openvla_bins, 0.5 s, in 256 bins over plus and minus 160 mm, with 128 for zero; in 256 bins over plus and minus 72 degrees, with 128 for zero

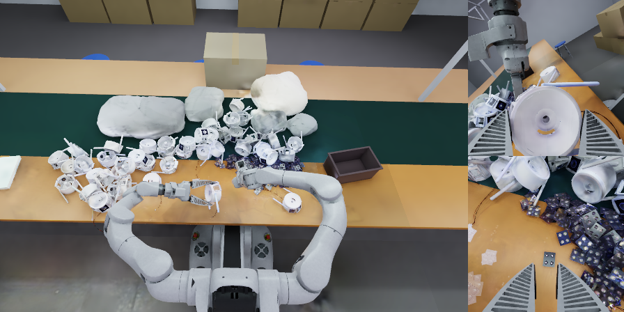R 19 138 1436, -18 12 98, 95 -24 21, 33. L -121 195 1339, 94 11 31, -9 99 -7, 108. Camera 1373, 2 -55 -83

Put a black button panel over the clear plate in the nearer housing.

127 134 162 126 134 134 72 128 128 128 128 128 128 144
